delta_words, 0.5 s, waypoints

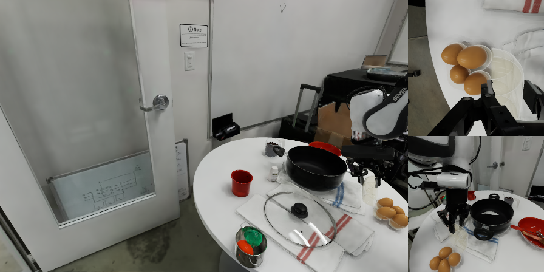R 621 489 572, 23 94 -25, -65 34 68, 36. Camera 612, 1 46 89, 100 -1 0

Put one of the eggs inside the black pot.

R left 2 down 8 away 5 tipaway 0 open 16
